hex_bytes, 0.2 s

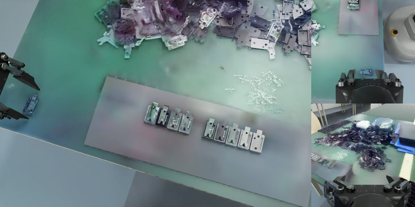R 327 535 -19, -16 58 80, 98 0 20, 103. L -271 682 203, 29 95 -9, -28 -1 -96, 54. Camera 697, -7 96 28, 100 7 0

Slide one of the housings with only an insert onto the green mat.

80080080080080080000093B7E87E37FE7FA7F779E
